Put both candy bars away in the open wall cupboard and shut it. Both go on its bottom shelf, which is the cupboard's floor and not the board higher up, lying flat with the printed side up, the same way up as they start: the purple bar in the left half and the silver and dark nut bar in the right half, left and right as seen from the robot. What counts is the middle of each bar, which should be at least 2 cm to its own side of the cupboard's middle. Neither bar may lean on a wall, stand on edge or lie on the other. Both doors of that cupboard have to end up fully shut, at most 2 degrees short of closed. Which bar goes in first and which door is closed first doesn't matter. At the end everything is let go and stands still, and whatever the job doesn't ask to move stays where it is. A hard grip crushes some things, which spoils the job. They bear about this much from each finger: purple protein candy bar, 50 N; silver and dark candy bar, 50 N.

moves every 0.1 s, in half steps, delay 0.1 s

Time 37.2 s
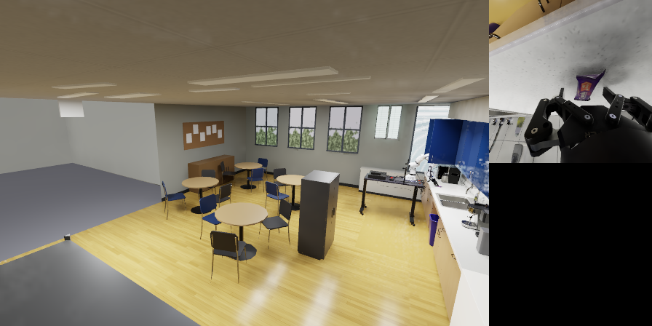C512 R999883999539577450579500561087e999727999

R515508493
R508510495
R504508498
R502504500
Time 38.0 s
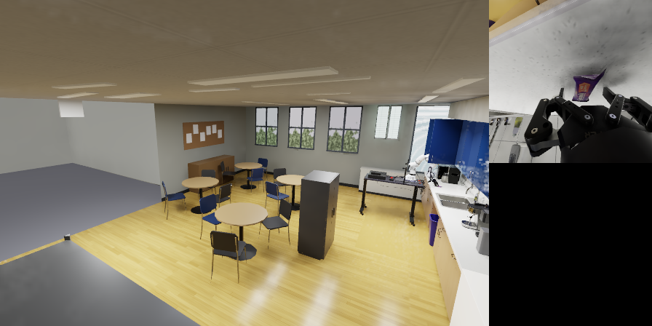C512 R999885999540577450578500562087e999730999

R498494500
R498494500
R498496500
R498496500
R498496500
R498496500
R498496500
R498496500
R498496500
R498498502
R496498502
R496500504
R496500502
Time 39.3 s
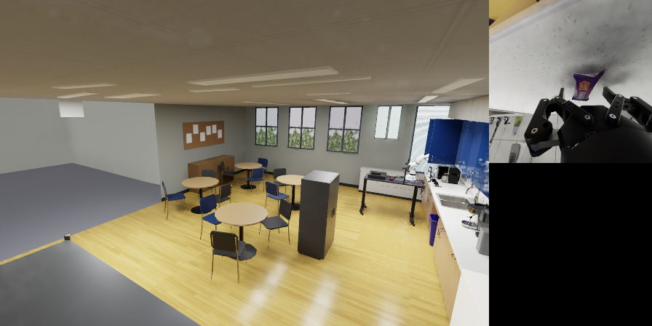C512 R999884999540576449578500562087e999729999

hold
hold
hold
hold
R498502500502502500460
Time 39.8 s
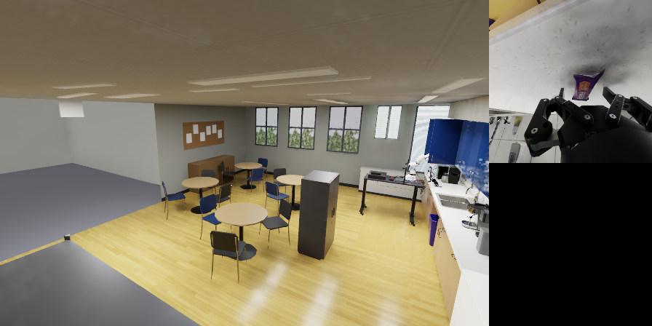C512 R999884999540576449578500563087e999729999

R500502500502502500460
R500500500502502500460
R500500502502502500460
R500500502502500500460
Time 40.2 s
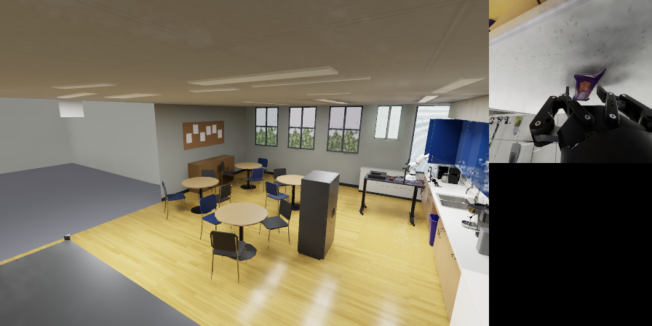C512 R999884999540576449578500562060e999729999

R500500500502500500460
R500500500502500500460
R500502500500500500463
R500502500500500500463
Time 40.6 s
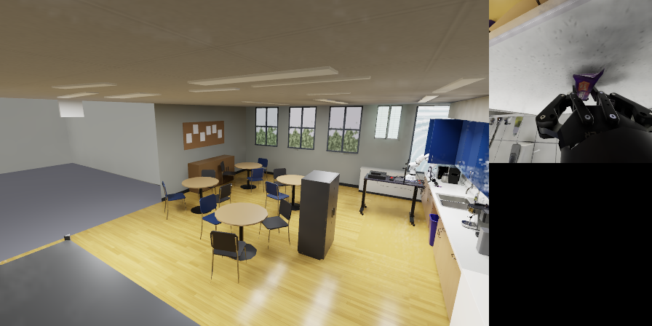C512 R999884999540577450578500562038e999729999

R502502500500500500463
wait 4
R502476500
R502452500
R504408502500508500490
R506368504498516500490
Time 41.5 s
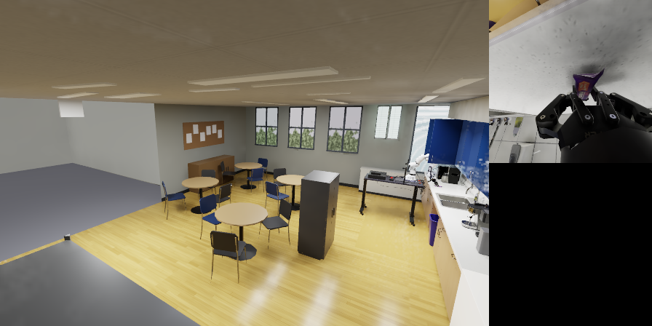C512 R999882999539577450579499561038e999726999

R507336509496522500490e456378647
R503320512494522501490e451376681
R497318512492522503490
R489320507492520505490
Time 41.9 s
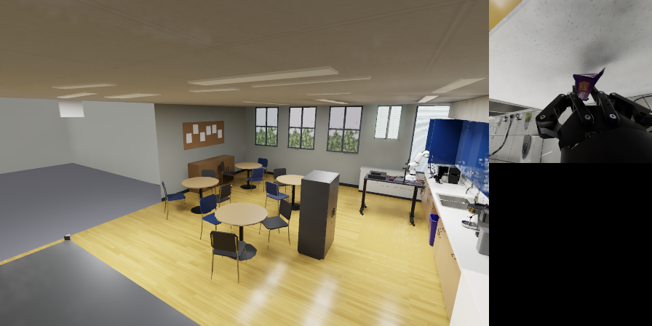C512 R999862999534578448586496551038e999713999

R490324505490518505490
R488324503490514505490
R488326503488512505490
R488328505488508505490
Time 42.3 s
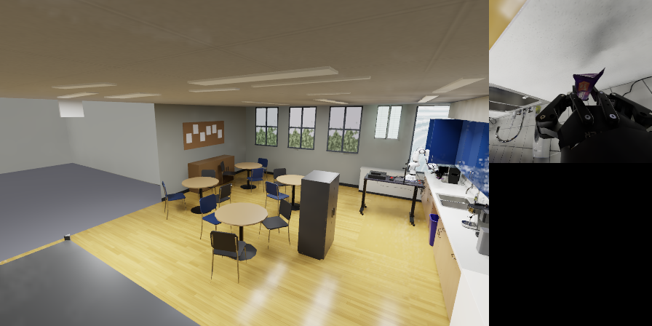C512 R999838999528579446591496541038e999703999

R487328507488504505490e390504683
R489326509490500505490e372510640
R489324513492498505490e363514599
R487332513493496507490
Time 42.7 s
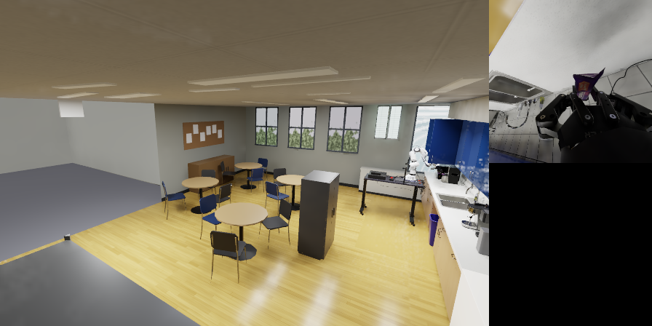C512 R999813999527577443592496538038e999702999

R485348515495494510490
R487358511497492512490
R491362507497490514490
R496364506499488516490
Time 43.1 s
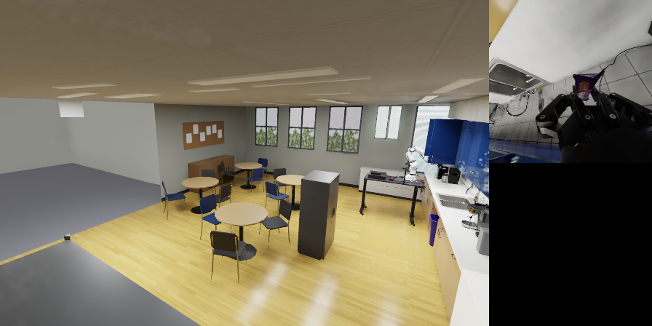C512 R999786999531575442591494541038e999704999

R499364506499486516490
R502364504501484516490
R502366504501480516490
R504366504500478518490
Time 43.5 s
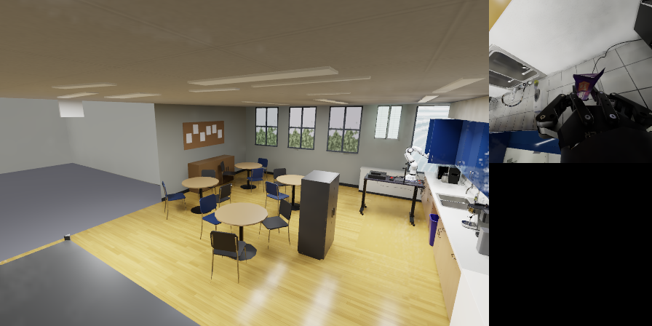C512 R999762999536574443588494547038e999706999

R504368504500474518490
R506368504500472518490
R506368504500468518490
R508368505500466518490
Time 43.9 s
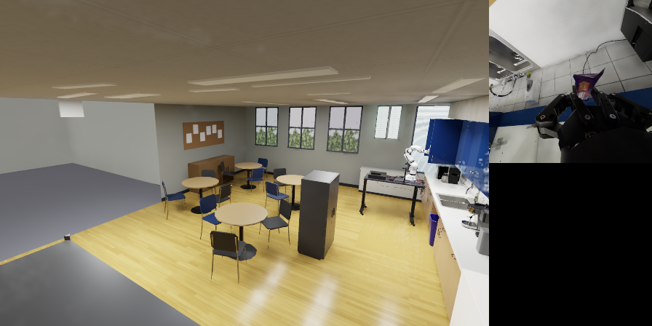C512 R999738999543573447582494557038e999707999

R520380496500464518490
R535392485500464518490
R557432469500466518490
R574466456500470518490
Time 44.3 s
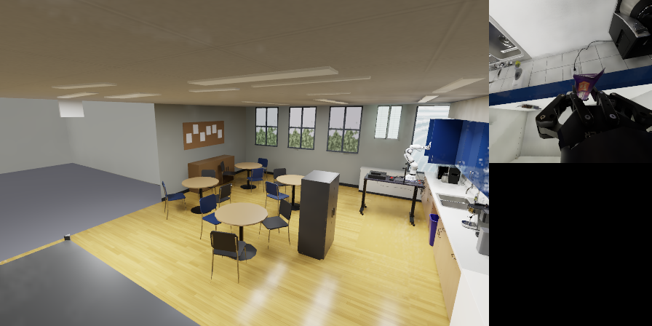C512 R999715999551572454571495570038e999706999

R587500447500472520490
R591518443500472520490
R593526442500476518490
R593526440499478514490
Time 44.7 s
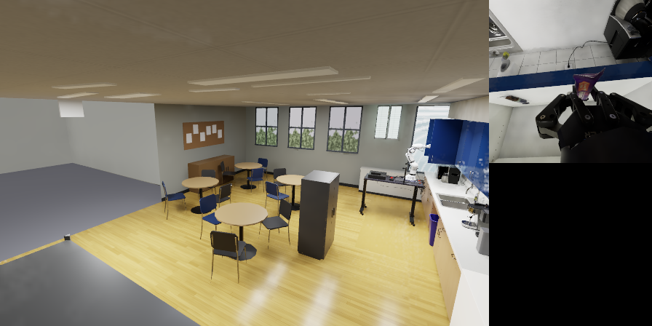C512 R999710999555574460562496579038e999703999

R594526438499484512490
R593528440499488512490
R593530440499492512490
R596530438497494512490
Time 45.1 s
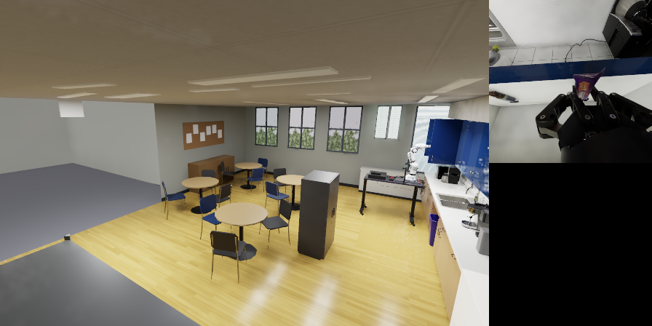C512 R999711999556574464557496582038e999701999

R596530438497494512490
R594532436499494512490
R594532434499494510490
R592534431499496510490
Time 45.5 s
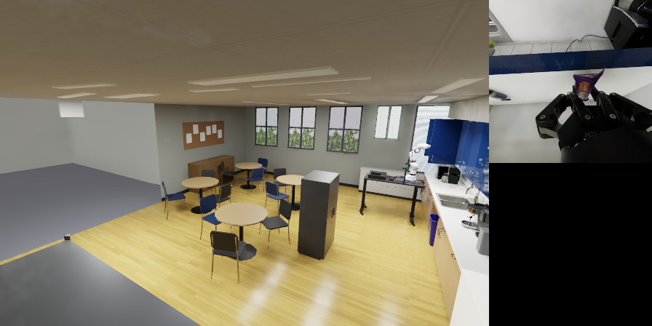C512 R999711999556574464556497582038e999700999

R592534431497496510490
R590536433497496512490
R573534444497496512490
R565542447499496510490
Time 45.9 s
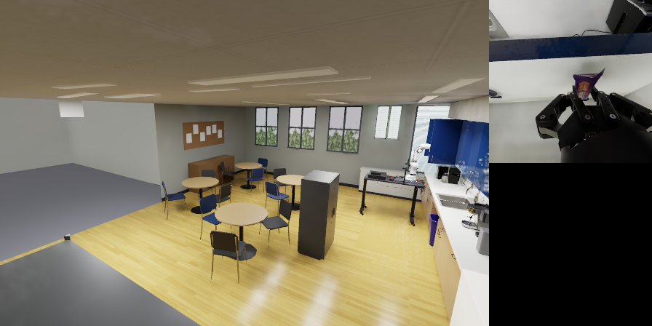C512 R999712999556574464556497582038e999700999

R554548450499496512490
R546550452499496512490
R542552453499496512490
R534548459499496510490
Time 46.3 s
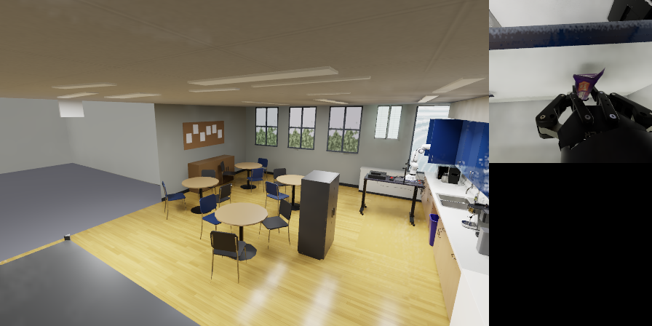C512 R999713999556574464556497582038e999702999

R529548462499496510490
R525550466499496510490
R523552468499496510490
R523556468499494510490
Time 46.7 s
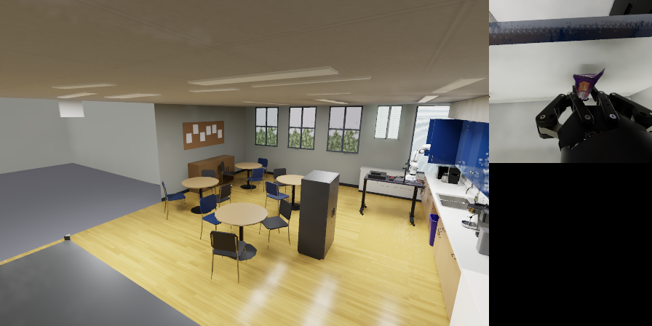C512 R999715999556574464557497582038e999702999

R523558466499496510490
R521556468499496510490
R517552469499496510490
R514546471499496510490
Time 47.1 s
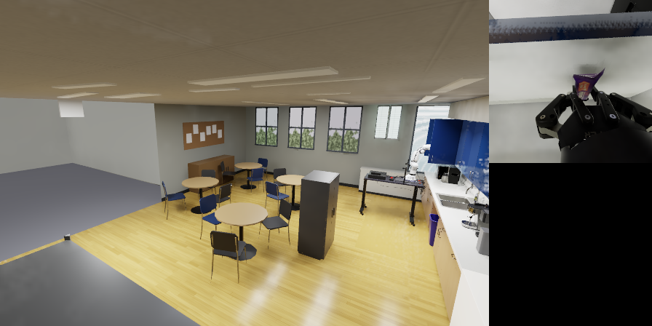C512 R999717999556575464556497583038e999703999

R512544473499496510490
R510542473499496510490
R510542473499496510490
R510538477499496508490
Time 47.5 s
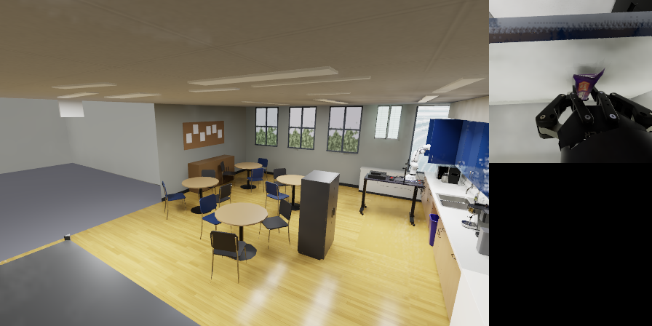C512 R999718999556575464556498583038e999703999

R509524485499498506490
R508510495
R504498504
R499498506
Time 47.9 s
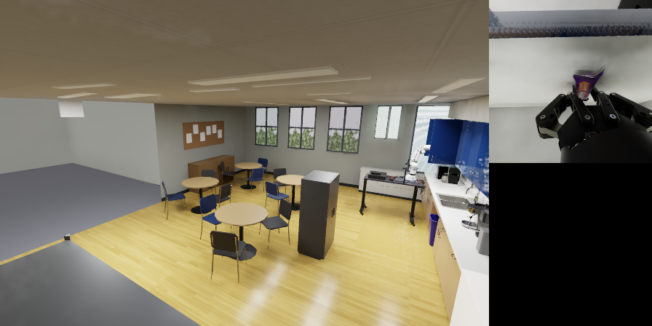C512 R999723999554576464555500583038e999704999

R496498506
R494498501
R494500501
R492502501
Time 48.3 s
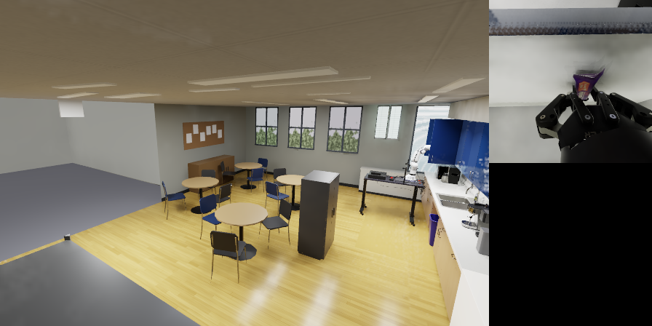C512 R999722999554576465555500584038e999704999

R494502501
R494500501
R496500502
R496498502
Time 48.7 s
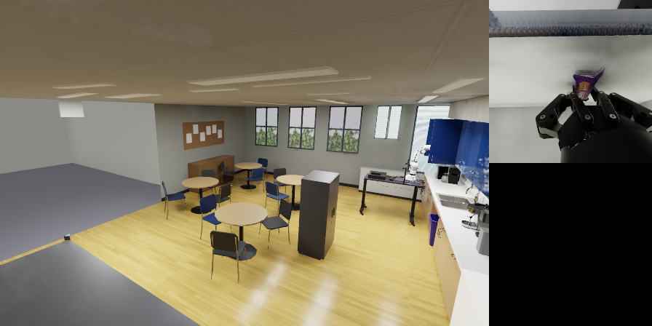C512 R999722999554577465555500584038e999704999

R496498502
hold
hold
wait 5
R500502500500500500531
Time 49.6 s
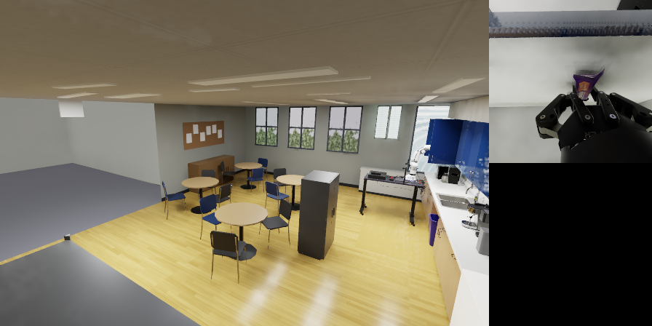C512 R999722999554577465555500584038e999704999

R500500500500500500531
R490488505500500500531
R481476512500500500523
R464456525500500500513
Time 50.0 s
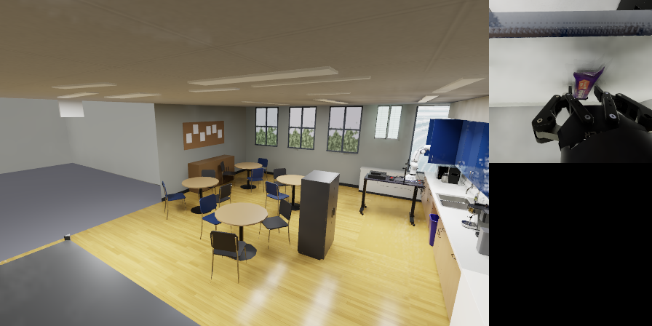C512 R999722999554577465555500584054e999704999

R449442536
R440448543
R436460547
R434478549498500498500
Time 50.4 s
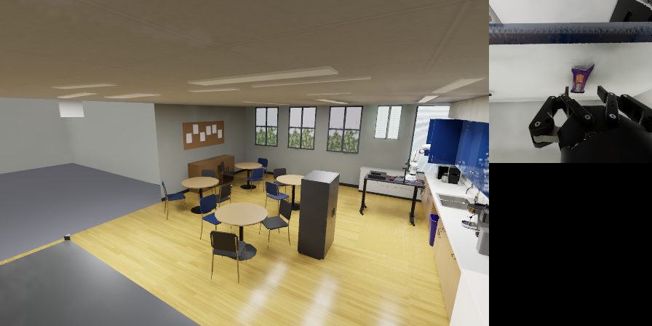C512 R999713999554577465554500584068e999702999

R432492550
R429498552496500498500
R429498552496500496500
R431498554495500494500
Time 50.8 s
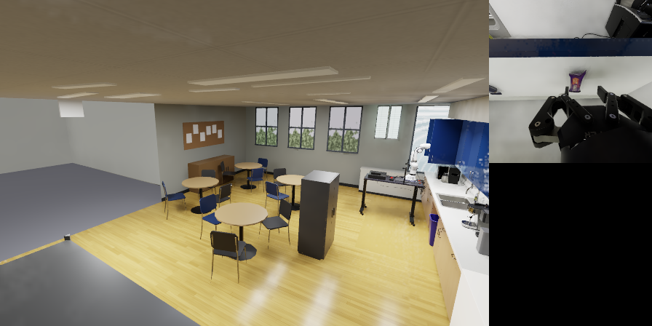C512 R999709999555576465554500584068e999700999

R433496555495498494500
R435496555495498492500
R439494555495498492500
R441494555493498489500
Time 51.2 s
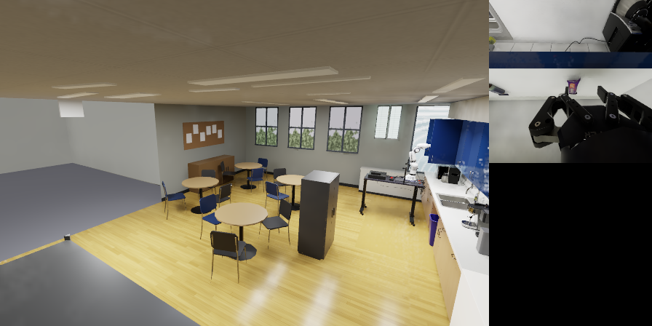C512 R999707999556575465553500585068e999700999

R445492556493498489500
R447492556493498487500
R449492558495498488500
R449492558495498488500
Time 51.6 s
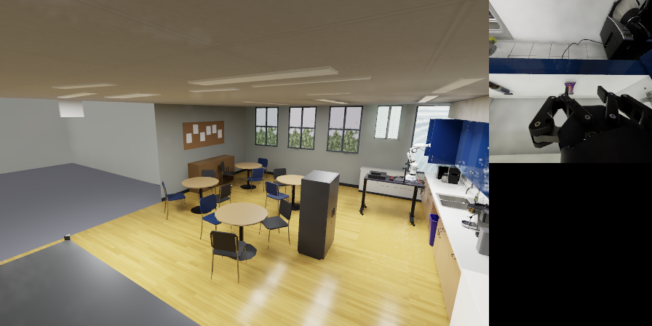C512 R999705999559573464551501586068e999701999

R451492558495498488500
R453490560495498488500
R455490560495498488500
R457488561495498488500
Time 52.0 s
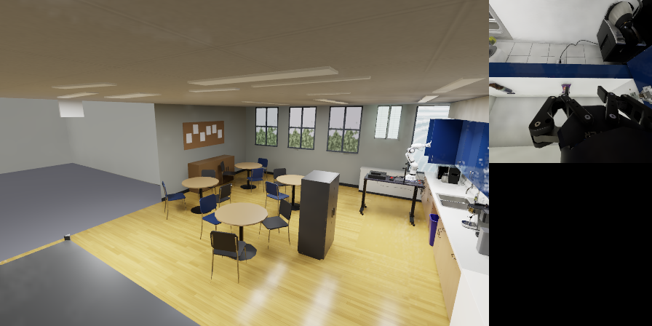C512 R999703999561570464550501586068e999704999

R457488561495498488500
R457488561495498488500
R455488560495498488500
R455488560495498488500
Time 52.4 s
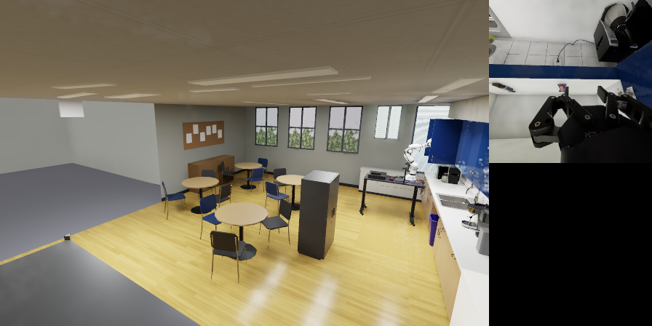C512 R999701999564567463549501587068e999708999

R453488560495496488500
R453488558495496488500
R453488558497496490500
R453488560497498490500
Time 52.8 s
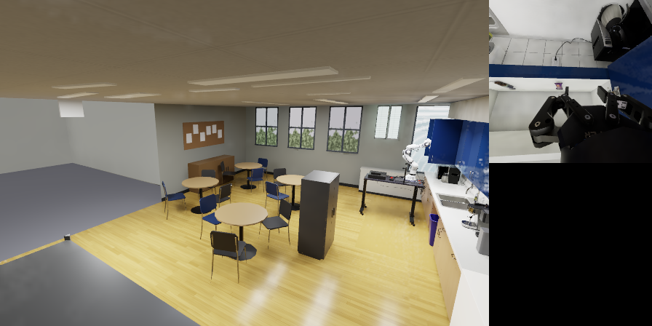C512 R999698999568563462548501588068e999713999

R453488560497498490500
R453488562499498490500
R451488562499498490500
R451488562499496490500
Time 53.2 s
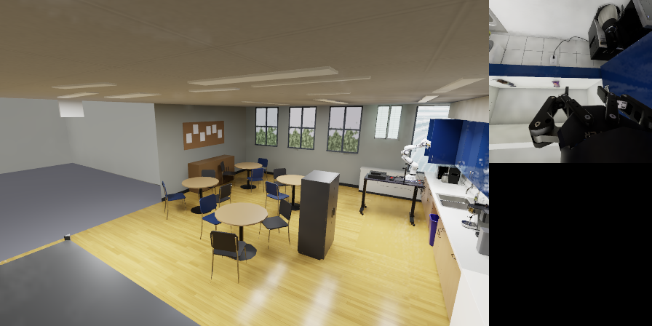C512 R999696999571559462547502588068e999719999

R451488562499496490500
R453488562499496490500
R453488562501496490500
R453486562501496492500
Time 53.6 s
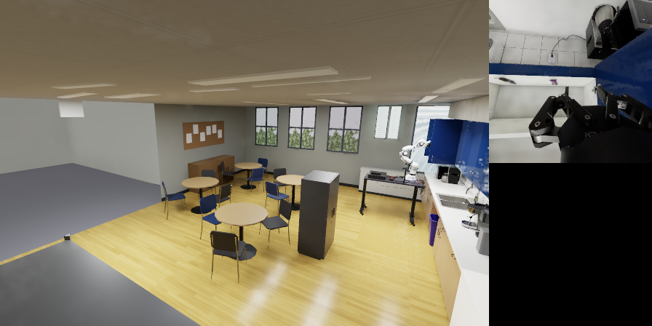C512 R999694999574555461546502589068e999724999

R452486564501496492500
R454486564501494490500
R454484566503494490500
R454484566503494490500e471536506
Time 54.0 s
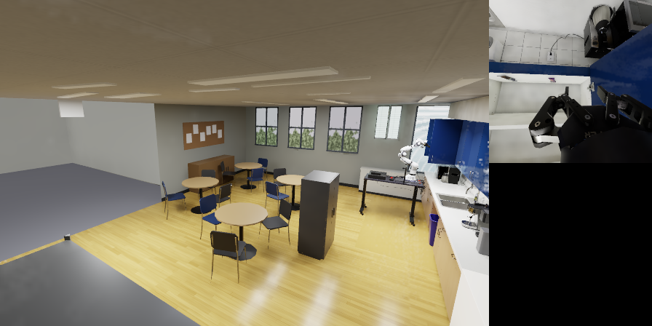C512 R999692999576552460545503589068e999730999

R454486568503494492500e475536508
R454484568505494492500
R454482570505494492500
R454478570505492492500
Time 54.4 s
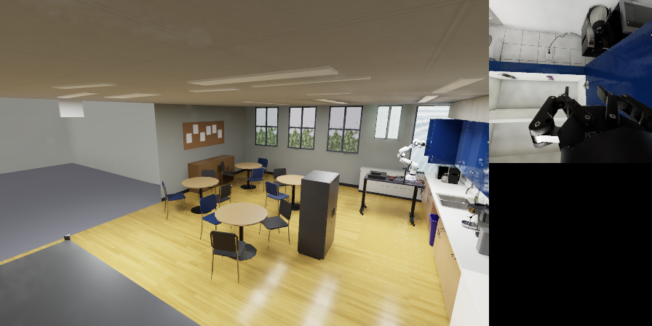C512 R999691999578548460544503590068e999735999

R454474572505492492500
R454474574505492492500
R454472574505492492500
R467476555506492495500
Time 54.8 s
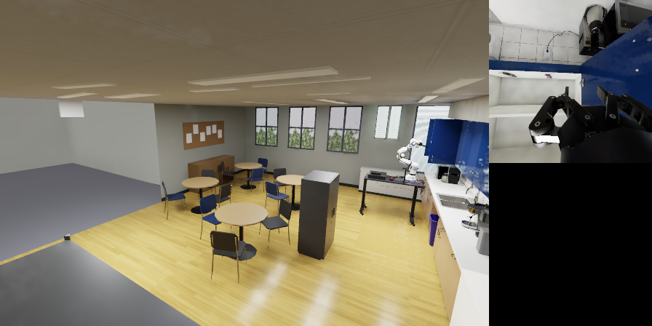C512 R999690999580545460543503590068e999740999

R470478552506494497500
R472478548506494497500
R474478548506492497500
R481480539506492499500
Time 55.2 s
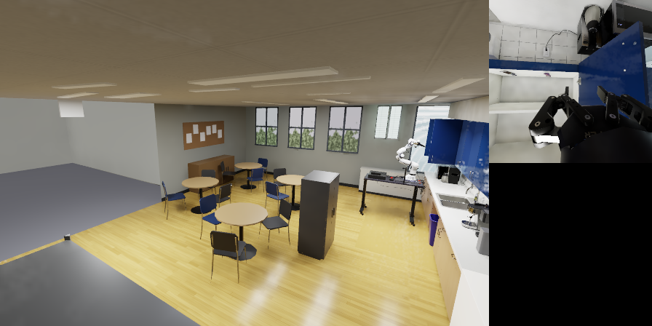C512 R999688999581543460543503590068e999742999

R481480535508492499500
R483482531508494499500
R485482531508494499500
R485482531508494499500
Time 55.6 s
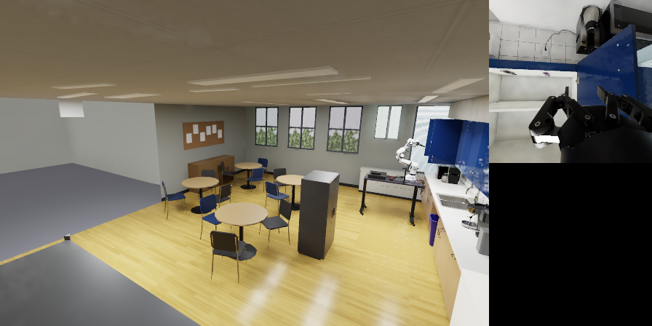C512 R999687999582542460542503591068e999743999

R485482531508492499500
R486482529506492499500
R484482529506494499500
R488484525506494499500
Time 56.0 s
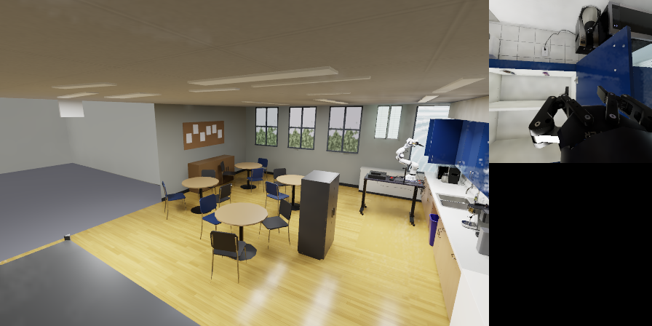C512 R999687999582542460542503591068e999743999

R490484519508494499500
R495484516508494499500
R495484512508494499500
R497486512508494499500
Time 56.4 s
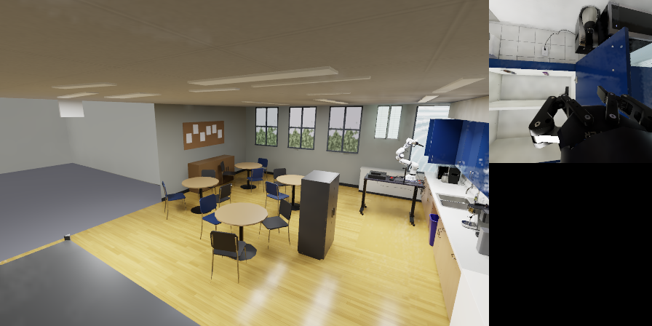C512 R999687999582541460542503591068e999744999

R497486512508494499500
R497486508506494499500
R498488502504496500500
R500492498
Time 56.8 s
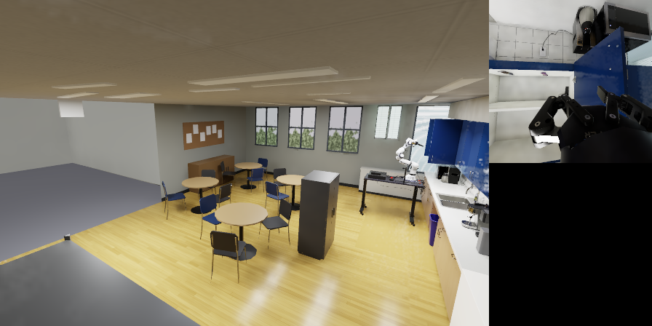C512 R999686999583541463541501591068e999743999

R502496498
R504500500
R506502502
R504502502
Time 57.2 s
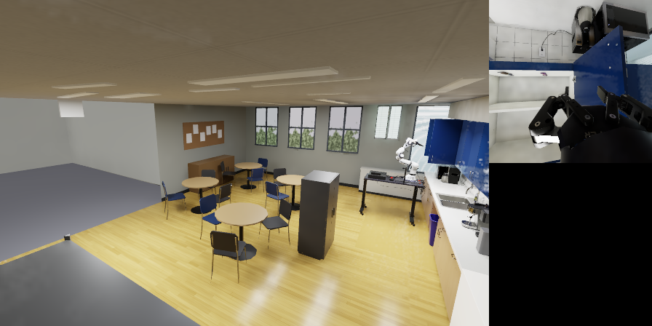C512 R999685999583542464540500592068e999743999

hold
hold
hold
hold
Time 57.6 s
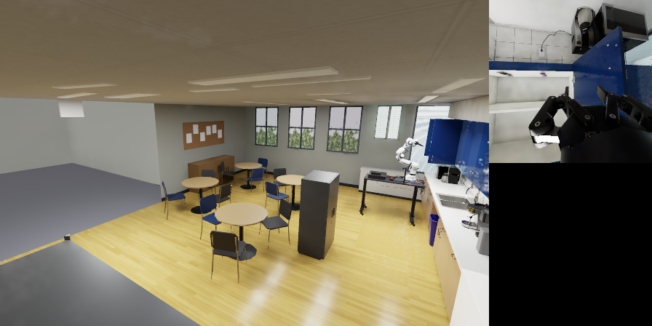C512 R999685999583542464540500592068e999743999

hold
hold
hold
R515500517500504500460
R529500537500506500460
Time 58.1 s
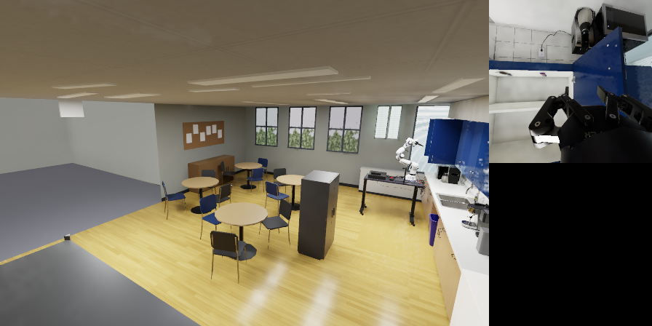C512 R999685999583543464539500592066e999742999

R542500554500510498460
R553496561502514498460
R561494567502516498460
R566492572504518498465
